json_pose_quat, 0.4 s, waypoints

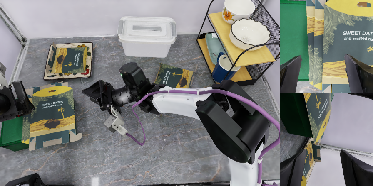R 300 166 139, -18 94 -28, -2 28 96, 56. L 246 380 162, 60 16 -79, 28 -96 2, 66. Camera -2 -8 707, 49 1 -87, 0 -100 -1
{"right": {"position": [0.300, 0.166, 0.139], "rotation": [0.067, 0.064, -0.796, -0.598], "gripper": 0.056}, "left": {"position": [0.246, 0.380, 0.162], "rotation": [0.036, -0.935, -0.138, -0.324], "gripper": 0.066}}

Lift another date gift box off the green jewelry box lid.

{"right": {"position": [0.286, 0.179, 0.131], "rotation": [0.076, 0.088, -0.792, -0.600]}, "left": {"position": [0.234, 0.386, 0.159], "rotation": [0.039, -0.935, -0.119, -0.333]}}
